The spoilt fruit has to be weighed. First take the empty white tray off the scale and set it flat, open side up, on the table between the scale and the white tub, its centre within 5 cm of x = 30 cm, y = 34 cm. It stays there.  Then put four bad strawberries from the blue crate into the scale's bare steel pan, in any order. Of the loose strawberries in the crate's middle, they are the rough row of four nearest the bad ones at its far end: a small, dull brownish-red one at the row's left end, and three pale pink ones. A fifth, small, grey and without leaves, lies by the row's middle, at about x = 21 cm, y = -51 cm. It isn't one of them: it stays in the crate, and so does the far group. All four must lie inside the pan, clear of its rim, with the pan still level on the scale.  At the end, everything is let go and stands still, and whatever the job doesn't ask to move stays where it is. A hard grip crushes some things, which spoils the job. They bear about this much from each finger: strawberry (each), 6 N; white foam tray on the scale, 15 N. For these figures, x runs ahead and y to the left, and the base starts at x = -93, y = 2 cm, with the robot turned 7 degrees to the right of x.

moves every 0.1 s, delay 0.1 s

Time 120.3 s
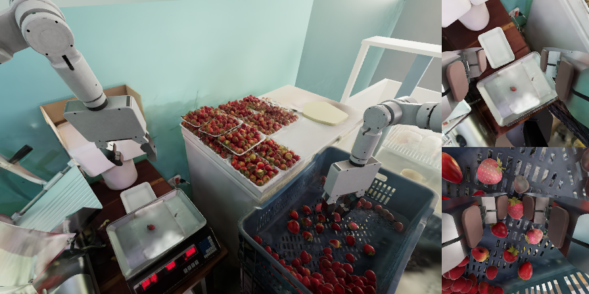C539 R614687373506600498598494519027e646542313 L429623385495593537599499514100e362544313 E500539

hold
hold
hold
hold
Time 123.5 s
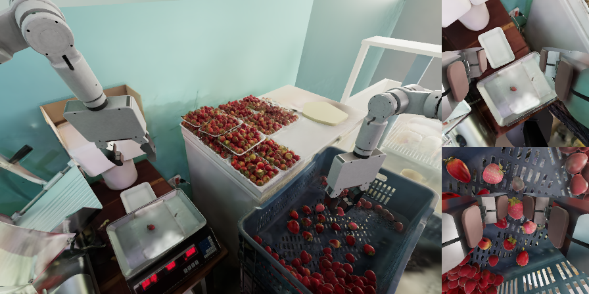C539 R615679373507600498598493519027e646538311 L429623385495593537599499514102e362544313 E500539

hold
hold
hold
hold
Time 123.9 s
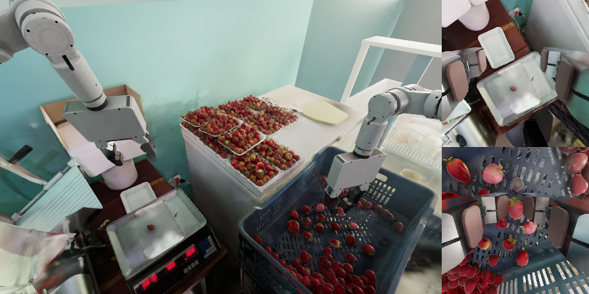C539 R615679373507600498598493519027e646538311 L429623385495593537599499514101e362544313 E500539

hold
hold
hold
hold
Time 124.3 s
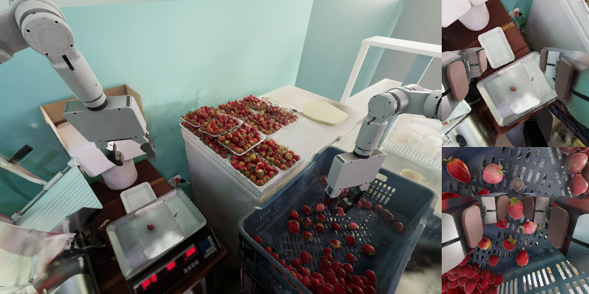C539 R615679373507600498598493519027e646538311 L429623385495593537599499514101e362544313 E500539

hold
hold
hold
R480489501501498502500e496496500
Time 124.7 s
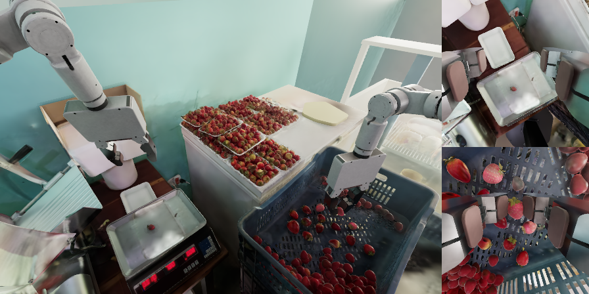C539 R615679373507600498598493519027e645536311 L429623385495593537599499514101e362544313 E500539

R430460500503492505500e485485502
R380426492505484508500e470471502
R356404477507478508500e460461499
R415440482505486504500e474476499
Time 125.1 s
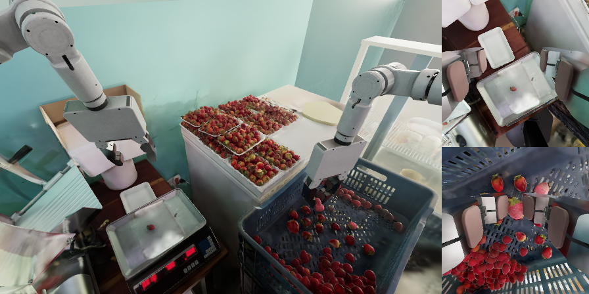C539 R573652368497600504593501537027e638528311 L429623385495593537599499514100e362544312 E500539

R428444474506486502500e476476496
R422436461507483501500e471472493
R435447467507485501500e475476493
R478480486503494500500e490490497
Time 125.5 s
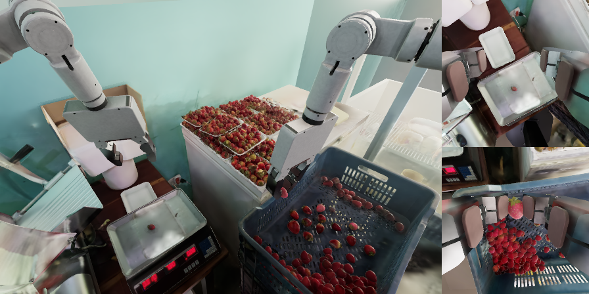C539 R545624355493599512583499555027e628513309 L429618385495593537599499514102e362538313 E500539

R496496497
hold
hold
hold
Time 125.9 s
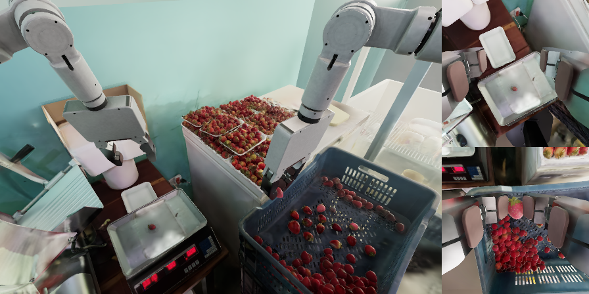C539 R544624354493599512583499556027e626512308 L430618385495593537599499514101e362538313 E500539

hold
hold
hold
hold
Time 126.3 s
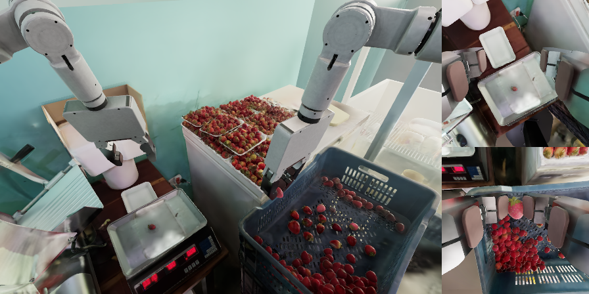C539 R544624354493599512583499556027e626512308 L430618385495593537599499514102e362538313 E500539

hold
hold
hold
R493503505500499501500e495504503
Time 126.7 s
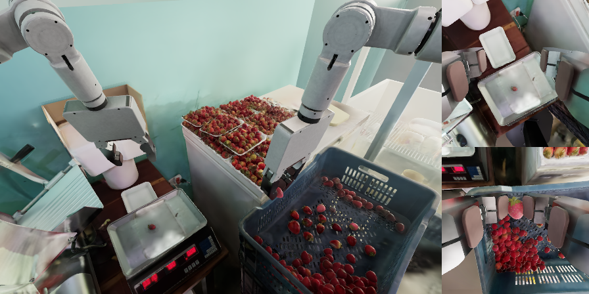C539 R544624354493599512583499556027e624513309 L430618385495593537599499514100e362538314 E500539

R471512520502496502500e482513512
R443526536505492504500e465527522
R418540543506489507500e450541527
R400551541506487508500e439554526
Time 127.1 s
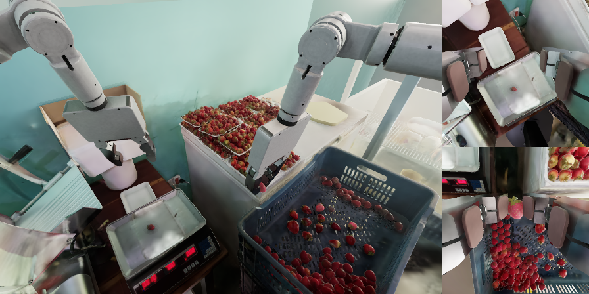C539 R523638369486597518576499565027e611529316 L428623385495593537599499515102e362544312 E500539

R390560534507486508500e430563520
R386566520506486508500e427568510
R392567505505487507500e429568499
R404563492504489507500e435562489
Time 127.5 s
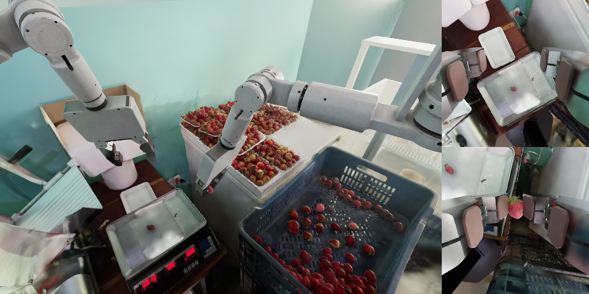C539 R478664381471593524562499579027e586552321 L428623385495593537599499515100e362544312 E500539

R421556482502491506500e446551484
R443544481501494503500e458538483
R466527484500496501500e473522487
R485510491e490506495
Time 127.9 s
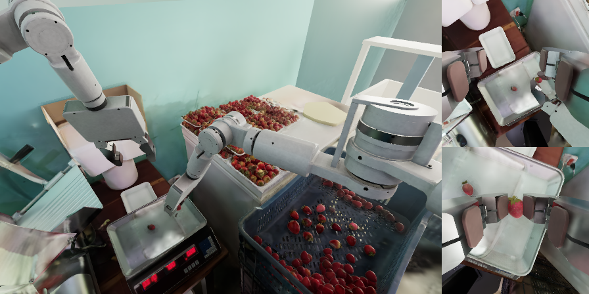C539 R452681375463590524553499585027e568570316 L428623385495593537599499515102e362544312 E500539

R496502496e498493500
Re500489501
Re499489501
Re499489501
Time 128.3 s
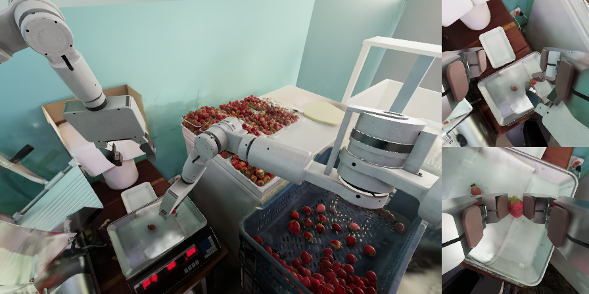C538 R452676374463590523553501585027e567568314 L429618385495593537599499514100e362538313 E500539

Re499489501
Re499489501
Re499489501
Re499489501
